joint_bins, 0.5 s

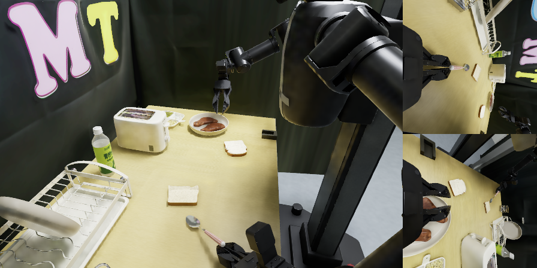R joints -15 -71 40 -90 -32 -11 66, 334 -268 129, -5 77 -64, 100 0 -7, 24. L joints 51 57 -4 -77 40 -43 -32, 215 397 42, 66 -58 -47, -66 -75 0, 0. Camera 171 805 662, 20 -83 -52, -97 -23 0

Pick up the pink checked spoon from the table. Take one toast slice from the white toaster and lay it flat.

127 127 126 144 143 97 140 67 120 122 127 135 121 134 124 0
